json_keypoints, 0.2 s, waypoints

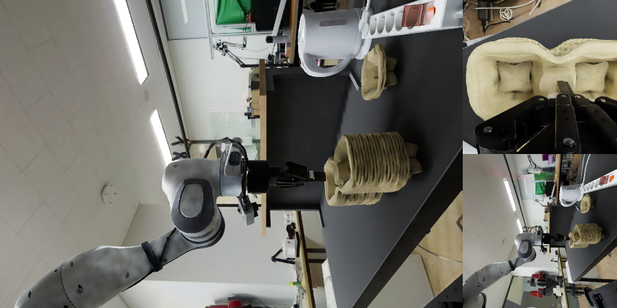R 384 -129 170, 1 2 -100, 41 91 2, 0. Camera -30 -588 298, 73 68 11, 7 9 -99
{"arm": {"points": [382.7, -131.8, 289.7, 379.5, -138.1, 169.5, 387.7, -119.9, 170.0]}}

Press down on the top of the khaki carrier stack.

{"arm": {"points": [386.3, -134.2, 278.6, 382.6, -143.7, 158.6, 390.8, -125.5, 158.6]}}
